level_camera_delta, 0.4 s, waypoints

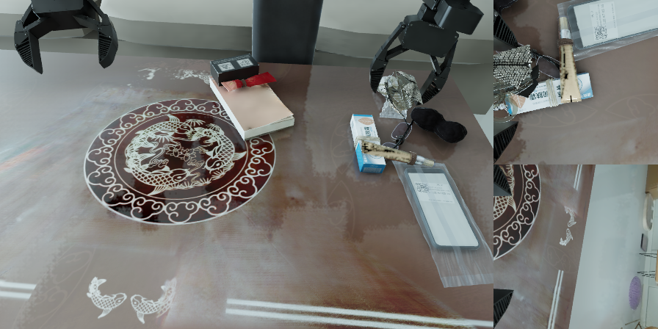R -277 302 453, 15 58 -80, -98 0 -18, 94. L 287 389 520, -19 96 -19, -95 -13 29, 77. Camera 493, 0 75 66, 100 -1 0

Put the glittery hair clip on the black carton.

L356498587500550501494
